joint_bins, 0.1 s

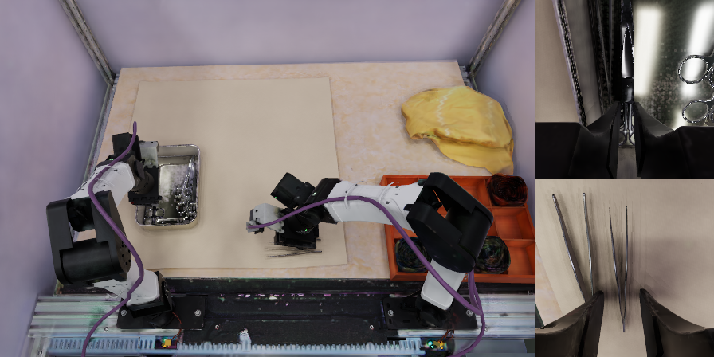R joints 56 102 60 -32 -10 -33, 177 -19 18, -1 33 -95, 100 0 -1, 35. L joints 11 88 47 -29 3 8, 281 364 26, 33 2 -94, 5 -100 -1, 10. Camera -162 27 960, 48 3 -88, 1 -100 -3

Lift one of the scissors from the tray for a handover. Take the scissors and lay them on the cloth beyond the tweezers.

125 121 130 127 124 135 102 127 114 133 120 131 124 0
